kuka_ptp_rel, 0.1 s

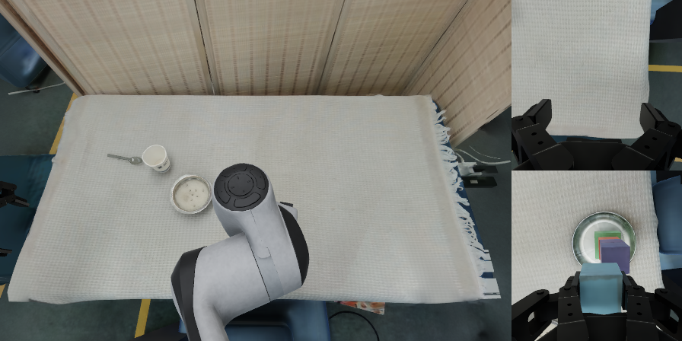R joints 16 -17 14 -150 5 133 78, 358 -49 211, 0 -1 -100, -99 12 0, 33. L joints 10 -36 16 -149 9 114 63, 322 414 318, 2 -2 -100, -100 -3 -2, 85. Camera 240 -74 858, 40 3 -91, 7 -100 0

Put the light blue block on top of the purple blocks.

R: PTP_REL {A1 0.07, A2 0.05, A3 0.09, A4 -0.45, A5 -0.01, A6 0.58, A7 0.04}
R: GRIP(0.0)
